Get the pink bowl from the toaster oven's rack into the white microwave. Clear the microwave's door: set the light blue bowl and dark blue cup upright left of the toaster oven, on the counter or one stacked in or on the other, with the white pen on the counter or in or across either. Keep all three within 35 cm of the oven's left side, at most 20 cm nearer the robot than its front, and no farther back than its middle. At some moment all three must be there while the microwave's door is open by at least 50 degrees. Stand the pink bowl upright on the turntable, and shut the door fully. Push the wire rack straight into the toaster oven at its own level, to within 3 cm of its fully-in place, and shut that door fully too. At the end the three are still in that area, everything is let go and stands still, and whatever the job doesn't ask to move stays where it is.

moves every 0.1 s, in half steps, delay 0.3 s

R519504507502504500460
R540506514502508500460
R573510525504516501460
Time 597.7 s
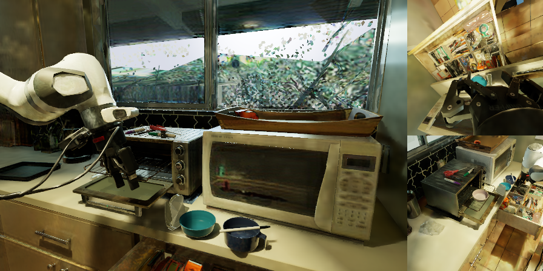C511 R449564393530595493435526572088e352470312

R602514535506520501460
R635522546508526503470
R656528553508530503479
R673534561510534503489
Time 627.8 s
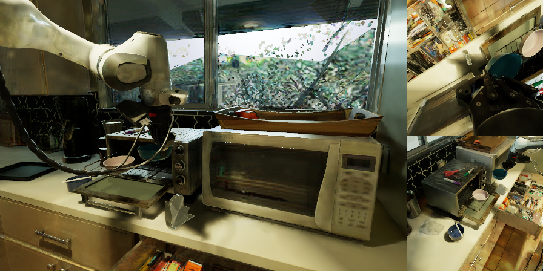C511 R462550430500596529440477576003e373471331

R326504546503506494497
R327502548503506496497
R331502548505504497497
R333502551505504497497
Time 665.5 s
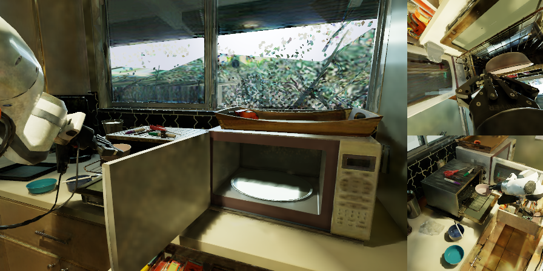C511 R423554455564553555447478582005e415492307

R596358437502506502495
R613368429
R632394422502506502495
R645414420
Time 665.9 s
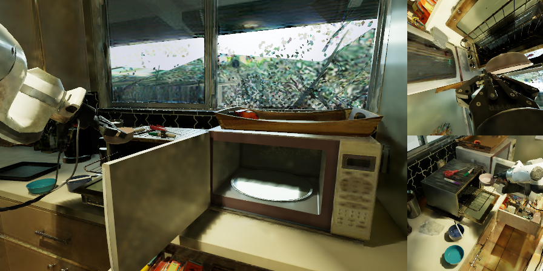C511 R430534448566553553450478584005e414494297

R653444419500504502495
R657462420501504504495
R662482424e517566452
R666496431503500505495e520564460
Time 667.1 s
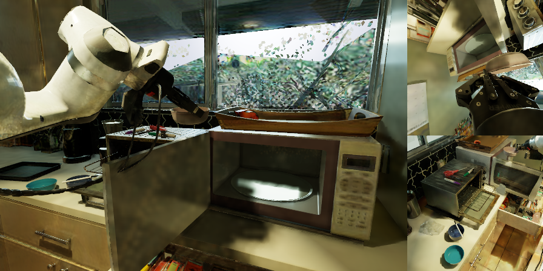C511 R499515409569555547459477588005e417518271

R667548445501504496495
R660570452501504496495
R638604465501504496495
R621626473503504494495
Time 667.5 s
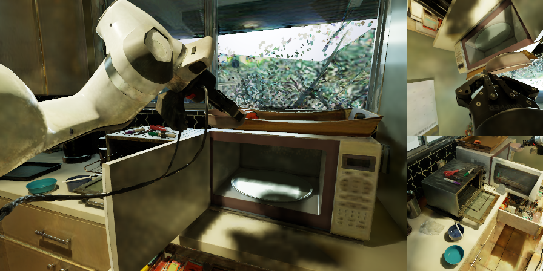C511 R523517395571555545461477589005e419524271

R593654485503504494495
R572672494501504496495e521546509
R546682505e515536508
R531682512503504496495
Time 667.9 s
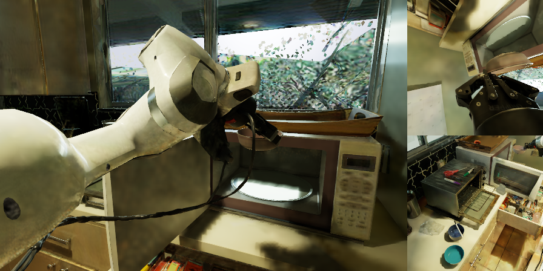C511 R542531385572555542464477591005e423531272

R522658527503506496495
R520638541503506496495e527512536
R526604572503504496495e542500561
R535578592
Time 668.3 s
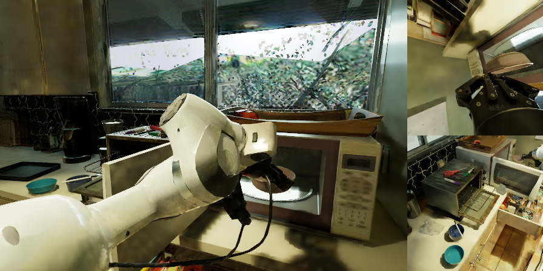C511 R549558383573555541466478591005e425539272

R546544616
R552524631
R557512639e559478640
R559510638e554480647
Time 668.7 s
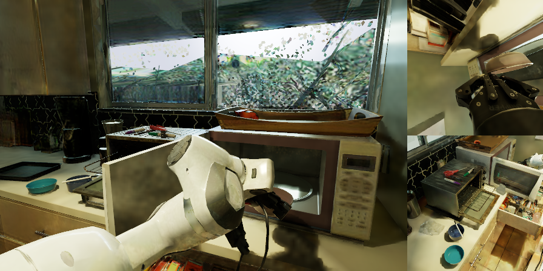C511 R551575391573555540467477592005e429543278

R560510634
R560504630499504494495
R558502628
R558504628
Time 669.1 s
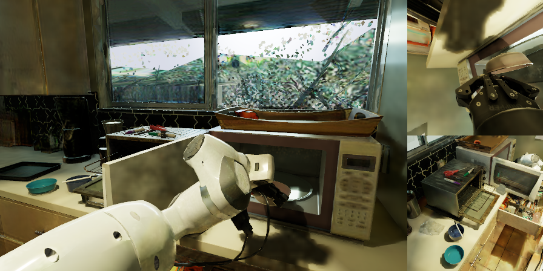C511 R557577410573555541467476591005e437545295

R555512623e505506673
R552518617e495516677
R543528591
R537528566497500493495
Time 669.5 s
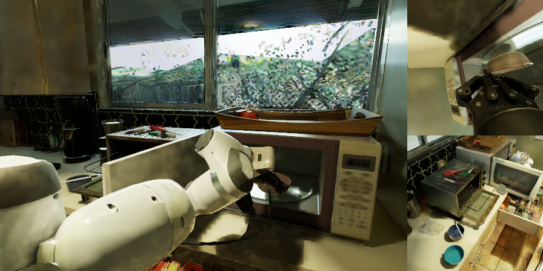C511 R564576428574554540468476592005e441546315

R527534538499498494495
R518542519499498494495
R511542510499498494495
R505538511497498495495e494506529
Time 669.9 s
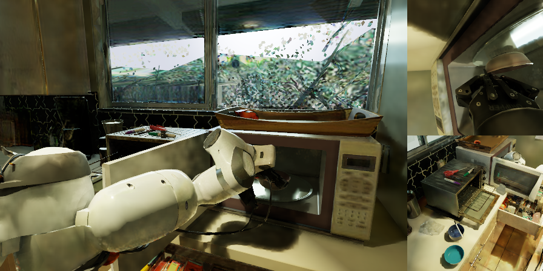C511 R569579441574555539469476592005e441548333

R500528514497496495495e494500527
R497516518497498495495
R496516516493498495495
R496516514493498495495
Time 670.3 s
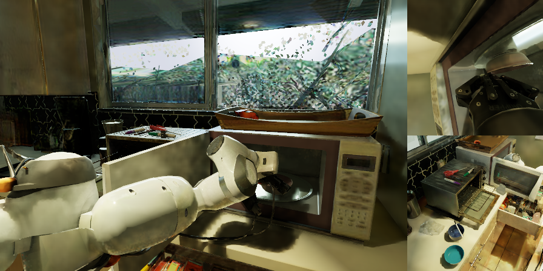C511 R571583441574554540469474591005e440551337

R494516513493498495495
R494516511492498497495
R494518511494500497495
R495518507
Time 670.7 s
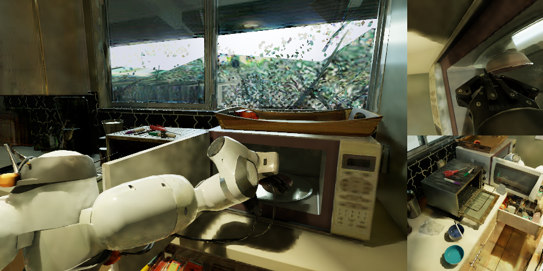C511 R571583441574553541468474591005e440550338

R495518503
R496518499
R496520499
R496518497
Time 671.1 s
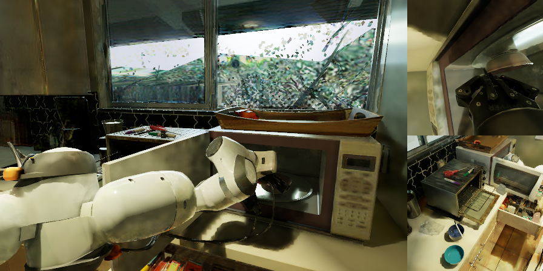C511 R571583443575552540467477592005e439550340

R496518497
R496518497500500502525
R496518497500500502525
R496518499500500502524
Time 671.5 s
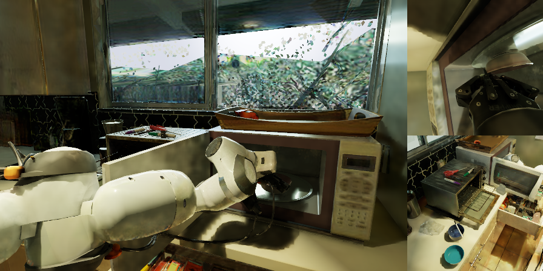C511 R571583443575552540467477592005e439549340

R498504502502500502515
R500492502502500500506
R500486502
R500488502
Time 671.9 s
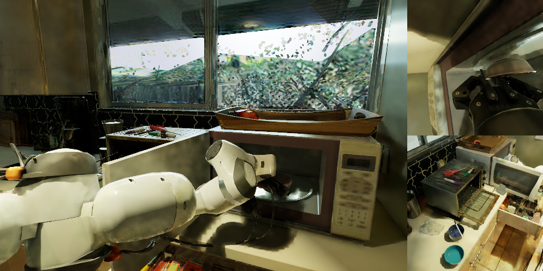C511 R571587443575553539467479592027e439550340

R500490500
R500494498
hold
hold
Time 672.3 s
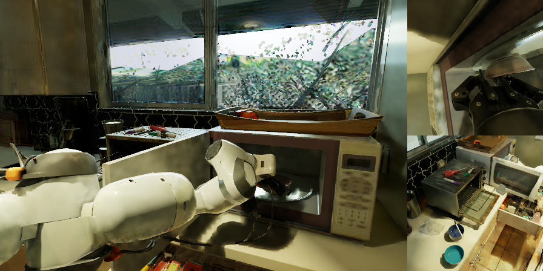C511 R571586443575553540467478592030e439550340

R501500496
R484484488
R467468479
R455456463
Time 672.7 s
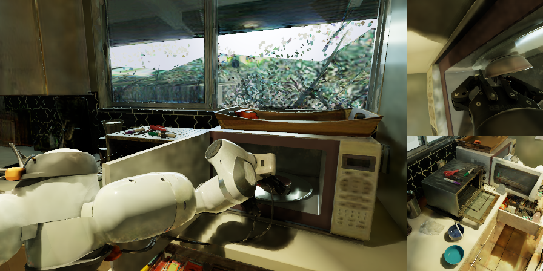C511 R571585443575553540467477592030e439550340

R447448450
R442454427
R436466410
R430476381
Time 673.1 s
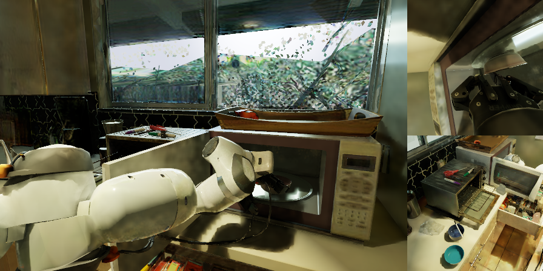C511 R568582441575552541467476591030e440546333

R425482360
R420470355e448386355
R415456362494500501500e434378369
R412426392489498505500
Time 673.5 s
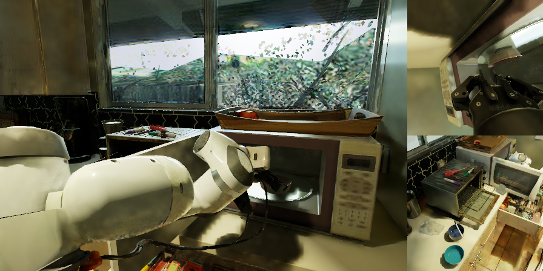C511 R562576429575552541467476591030e440536316

R412404421485496506500
R414372453478494509500
R417350472475494508500
R415334484468494510500
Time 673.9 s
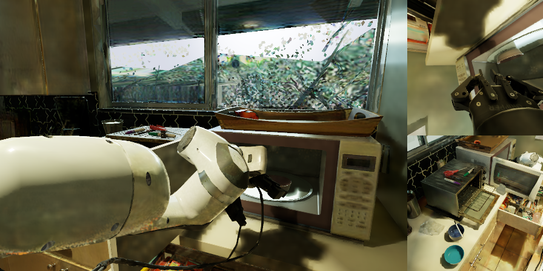C511 R553570408574554540468476592030e433524296

R413328487467494507500
R398338491466494509500
R386352494468494510500
R369380499473500508500
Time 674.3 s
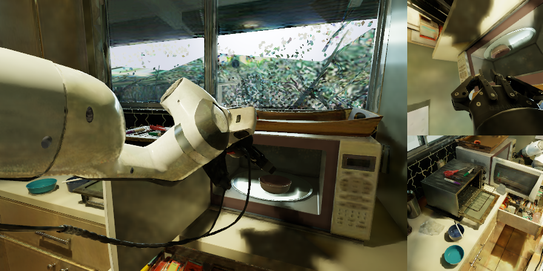C511 R541549404569562538466481592030e423508290

R358400506477504507500
R344430516481512507500
R335452523487518506500
R332474530491522505500
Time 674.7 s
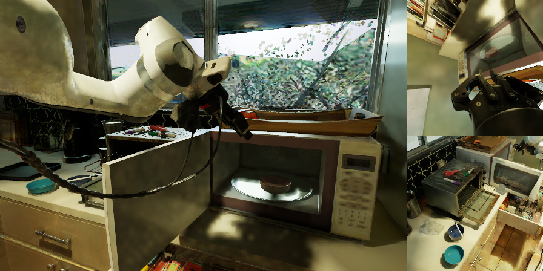C511 R523528405564571531465491593030e412495290

R331488534491522505500
R337496535493522505500
R341494538495520503500
R359496536497518504500
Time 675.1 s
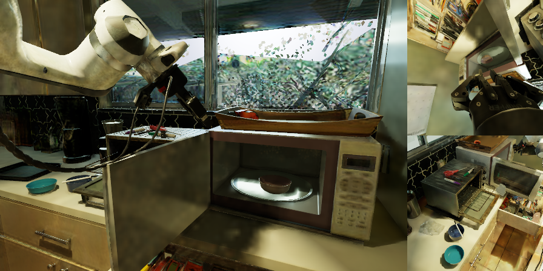C511 R497522409562576521472496596030e401487290

R376498535499516504500
R409516525501514504500
R436530521502512502500
R468552514504506501500
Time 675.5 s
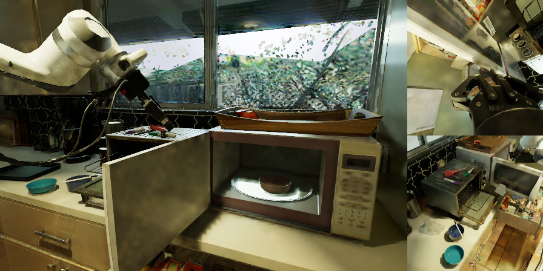C511 R472526414561578511482501598030e394482292

R484566510
R502556512508498499500
R514542516510496497500
R517516521510496497500
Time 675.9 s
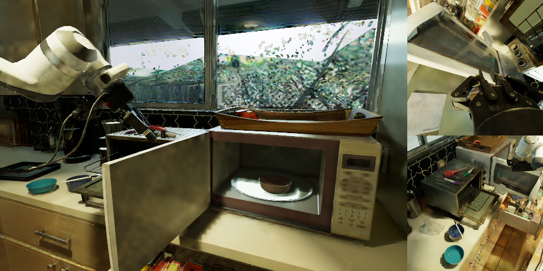C511 R461536414561579505488504599030e392480295

R515496524510496497500
R512480528510496497500
R510472532511496495500
R510468532511496495500
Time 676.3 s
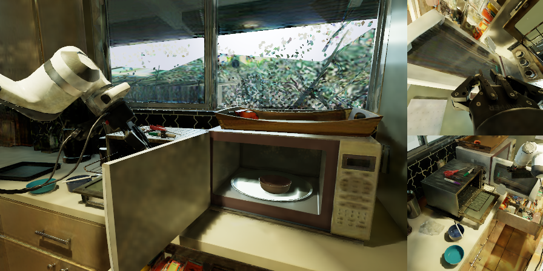C511 R461547412560580503489504599030e392480294

R510468532511496495500
R510468532511494495500
R510468532509494495500
R509470523507496497500
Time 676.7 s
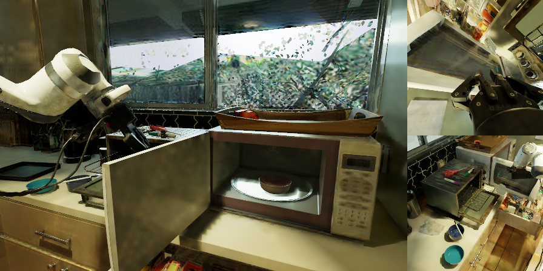C511 R461548412560580504489504599030e392480294

R508476515
R506482511
R501490506
R499496504
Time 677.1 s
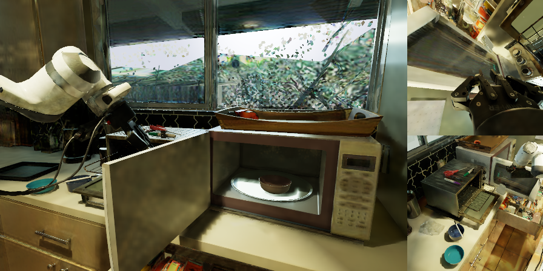C511 R462546415560579508487500599030e392480294

hold
hold
hold
hold
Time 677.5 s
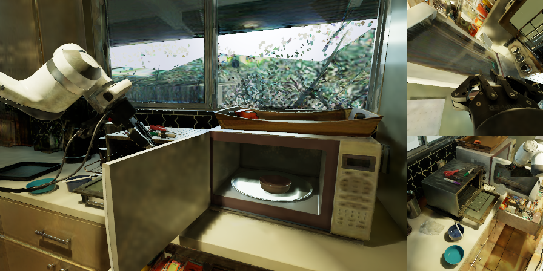C511 R463544416561579509487499599030e392480295

hold
R496502499
R496502499
R496502499
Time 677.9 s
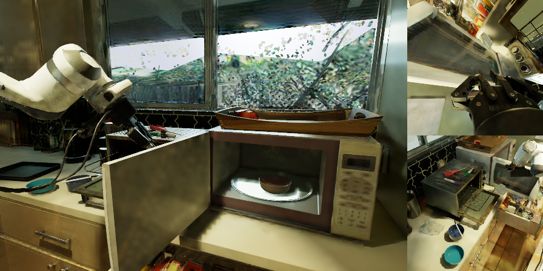C511 R463544416562578508486500599030e392480295

R496502497
hold
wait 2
R523502483
R547502468500496500500
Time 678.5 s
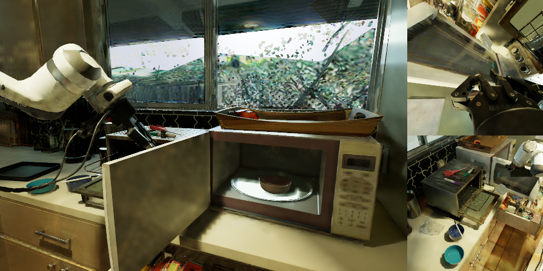C511 R463544416561579508486500599030e392480295

R580504451502492500500
R602502438502486498500
R621500435504480499500
R633498430503476496500
R636498429503476496500
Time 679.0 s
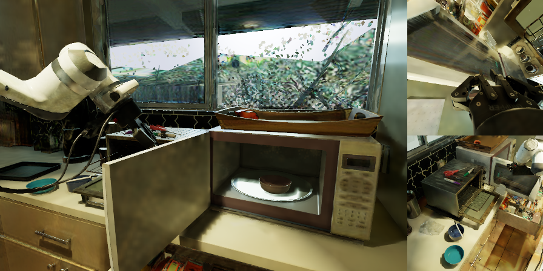C511 R469545412560580508485501599030e393481293

R631498430503476494500
R628498440503476494500e542558449
R625496447503478494500e546558460
R628496466505478497500
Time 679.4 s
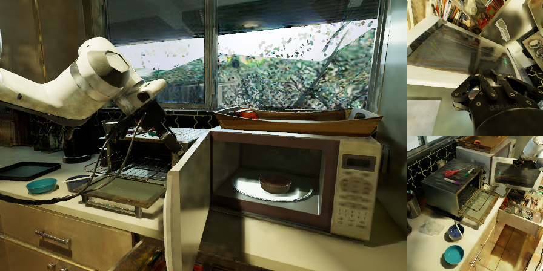C511 R488545402558580514475501597030e397487285

R632498483505478497500
R637498500503478496500
R642500510503480494500
R642498522503480494500
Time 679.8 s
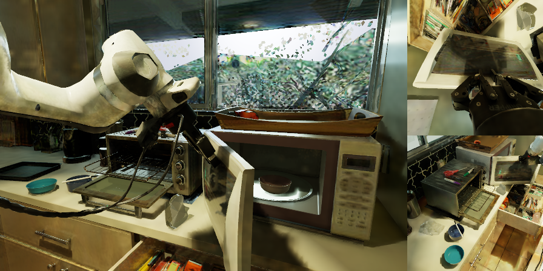C511 R507545392556580520466500594030e403495280

R643498531503482496500
R638498540503484496500
R633500547502484498500
R610504548502486500500
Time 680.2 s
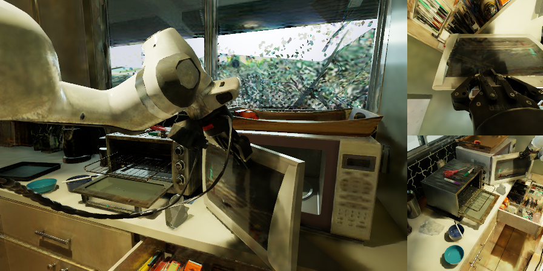C511 R527545391554580526457500590030e414502283

R592506546500488500500
R573508539500492502500
R562510535500494502500
R555510536498494502500
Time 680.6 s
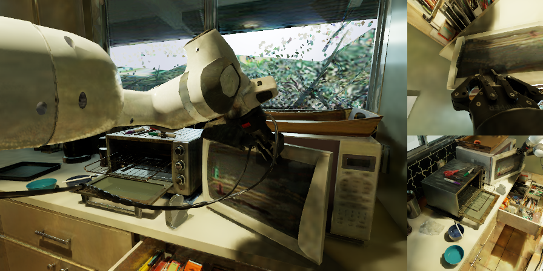C511 R545544397554578531450500587030e425510293

R553512540498494502500
R548514545498494502500
R545516551498494502500
R541518550497494504500
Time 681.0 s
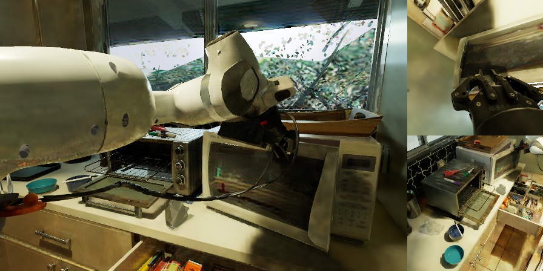C511 R554543402553578534446500584030e431515303

R540518548
R531518537499496504500
R527516536
R522518529
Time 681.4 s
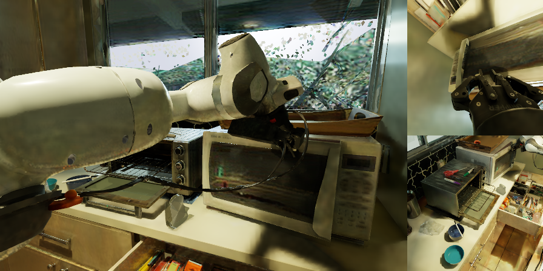C511 R559543409551578535443500582030e435518313

R515518522
R510518514
R507518505
R506518501
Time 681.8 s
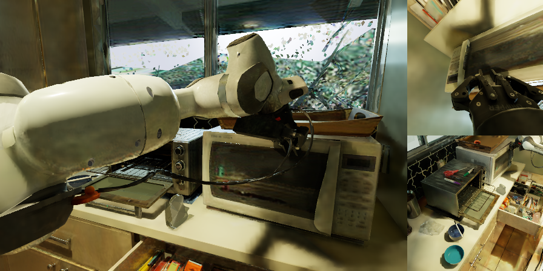C511 R562543413550579536442499582030e436521320

R506520501
R504520503
R502514502
R502506502
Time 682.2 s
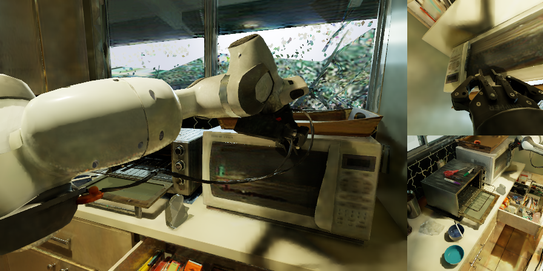C511 R563543413550579536442499582030e436521321

hold
hold
hold
hold
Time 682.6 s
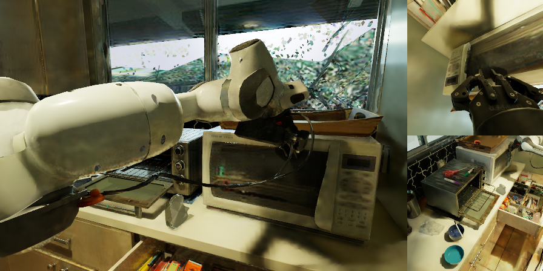C511 R563545414549579536442499582030e437522322

hold
hold
R483498477498496498470
R466500455498494498470
R435502432498490500472
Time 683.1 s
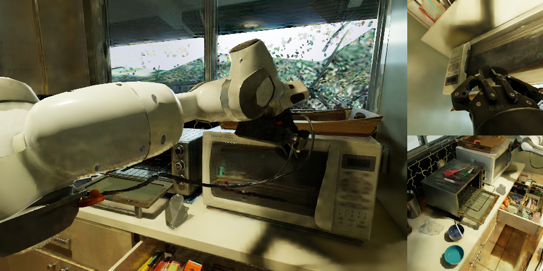C511 R563545414550579536442499582030e437522321

R407502414498488500482
R376504424498486500492
R349510442498484502500
R323518481496484501500
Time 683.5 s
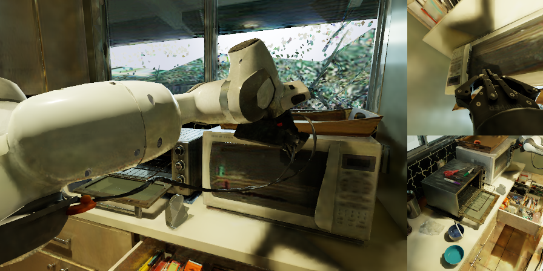C511 R561545409549578538440499580004e436521314

R309522511496486501500
R297526535496486501500
R291524547496488499500
R295522545496488497500
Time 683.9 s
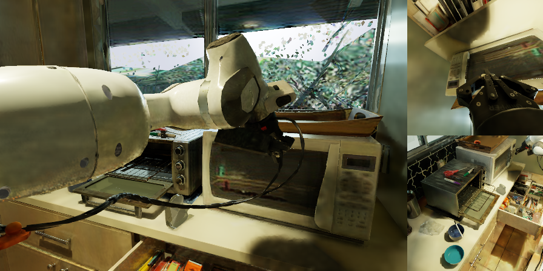C511 R544546402545578543433498574000e430518293

R301520538495490495500
R307518533495490493500
R312514531495490493500
R314514532497490492500
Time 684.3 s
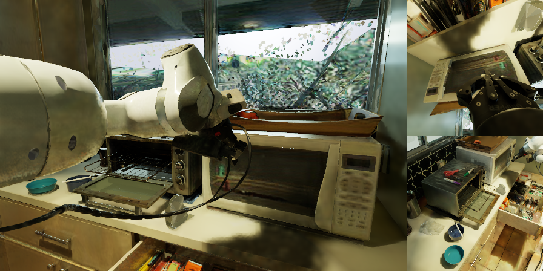C511 R516551411539579548426496567000e423514283

R316512532497492492500
R317512534497492492500
R319512535497490492500
R323514537497490490500
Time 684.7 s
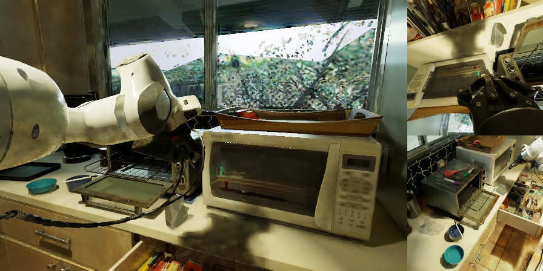C511 R488554419534580550420496560000e418511278

R327516538497490490500
R330522542499492490500
R334528547499492490500
R338540556499490490500
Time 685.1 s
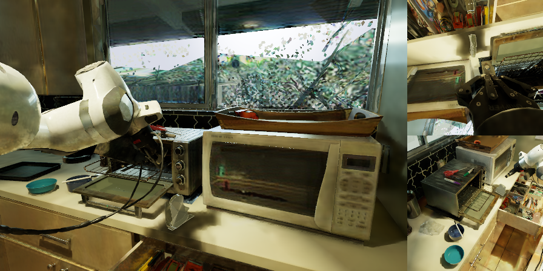C511 R460558426529580553415496553000e415508277

R341548564499488490500e502450567
R352558572501488490500e510450586
R360566575503486490500
R385570572503488492500
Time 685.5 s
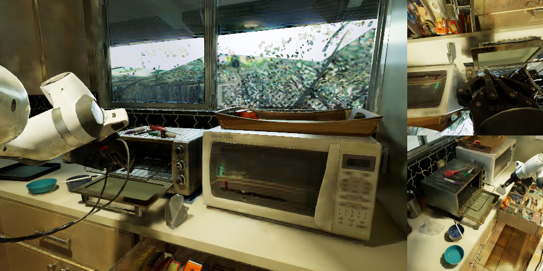C511 R435564433525580554412496547000e414504281

R403568567503488492500
R435550555503492492500
R461532545503496492500
R481510534505498493500
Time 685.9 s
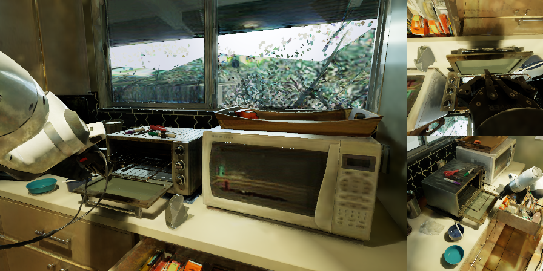C511 R414576443522580555408497539000e418500293

R490500527505500493500
R495492520507500493500
R496488516507500493500
R496486514507500495500
